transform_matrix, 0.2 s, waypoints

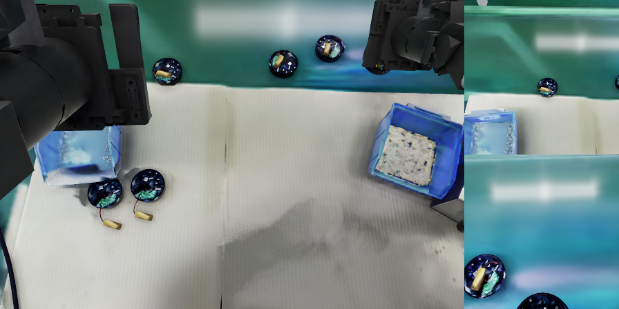R 524 -201 53, 72 -5 -70, -6 -100 1, 53. L 340 207 227, 75 2 -67, 3 -100 0, 74. Camera 156 68 537, 35 0 -94, 0 -100 0
right matrix: 0.695 -0.056 0.717 0.524 -0.033 -0.998 -0.046 -0.201 0.718 0.009 -0.696 0.053; gripper: 0.053
left matrix: 0.665 0.026 0.746 0.340 0.018 -1.000 0.018 0.207 0.746 0.002 -0.665 0.227; gripper: 0.074

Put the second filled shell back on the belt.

right matrix: 0.696 -0.038 0.717 0.539 -0.022 -0.999 -0.031 -0.217 0.718 0.006 -0.696 0.047; gripper: 0.043
left matrix: 0.666 0.026 0.746 0.340 0.018 -1.000 0.018 0.207 0.746 0.002 -0.666 0.227
